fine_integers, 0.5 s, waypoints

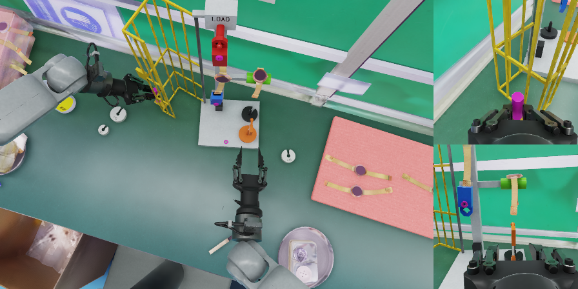R 505 -175 139, 95 22 -22, 22 -97 0, 50. L 616 157 79, 33 -63 -70, -88 -47 1, 17. Camera 295 -137 997, 23 7 -97, 28 -96 0
50526,-17543,13893,-23337,-2641,-18696,4953,61587,15711,7860,22116,-13182,9243,1679

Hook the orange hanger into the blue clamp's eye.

52499,-17141,13618,-23342,-2634,-18704,3386,61472,15640,7445,21668,-13068,9730,0
